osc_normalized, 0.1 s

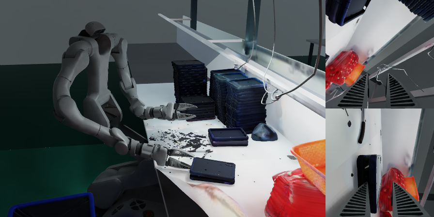R 640 -291 56, 99 10 -13, 13 2 99, 51. L 575 -13 204, 96 -16 22, -7 63 78, 41. Camera 1001 -1668 841, -32 88 -34, 94 34 0

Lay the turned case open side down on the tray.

[-0.036, -0.005, 0.011, 0.000, 0.000, 0.000, 0.13, 0.000, 0.000, 0.000, 0.000, 0.000, 0.000, 0.30]
